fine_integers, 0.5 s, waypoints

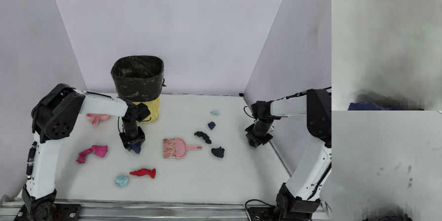R 330 -444 15, 8 -14 -99, -85 -52 0, 29. L 300 155 14, 0 0 -100, 50 -87 0, 54. Camera -172 11 655, 76 -1 -65, 1 -100 2
32968,-44422,1532,26595,-14917,2163,2855,29987,15510,1398,30324,8049,32,5387

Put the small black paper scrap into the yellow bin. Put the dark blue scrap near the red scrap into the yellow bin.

36481,-36796,11841,29580,-10238,6487,2142,31122,16023,12093,29038,5057,2811,4783
